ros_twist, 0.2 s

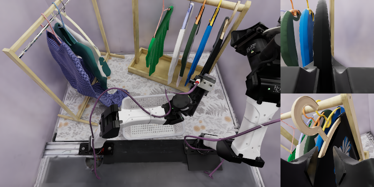R 288 -324 563, 99 -9 5, -6 -90 -43, 30. L 218 -235 426, 79 -49 37, -51 -86 -4, 11. Camera -191 30 943, 52 2 -86, 0 -100 -2

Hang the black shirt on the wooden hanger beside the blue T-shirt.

right_twist: {linear: {x: 0.005, y: 0.048, z: -0.004}, angular: {x: -0.36, y: 0.10, z: -0.24}}
right_gripper: {position: 0.031}
left_twist: {linear: {x: 0.000, y: 0.000, z: 0.000}, angular: {x: 0.00, y: 0.00, z: 0.00}}
left_gripper: {position: 0.000}
